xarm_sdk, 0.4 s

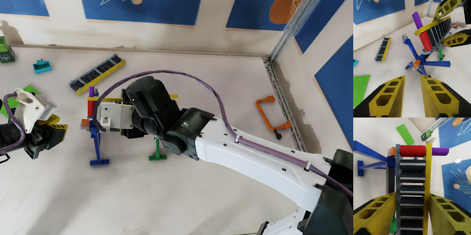R 343 46 193, 63 51 -59, 71 -6 70, 54. L 303 197 185, 59 -60 -54, -71 -70 0, 26. Camera -1 -2 699, 53 -14 -84, -8 -99 12
right.set_servo_cartesian([342.8, 45.7, 193.3, 130.1, -23.6, 110.3])
right.set_gripper_position(494)
left.set_servo_cartesian([302.9, 197.4, 184.7, -179.6, -57.3, -45.5])
left.set_gripper_position(239)

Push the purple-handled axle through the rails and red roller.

right.set_servo_cartesian([350.6, 51.6, 193.3, 130.2, -24.0, 109.3])
right.set_gripper_position(383)
left.set_servo_cartesian([302.9, 197.1, 185.1, -179.4, -57.5, -45.8])
left.set_gripper_position(243)
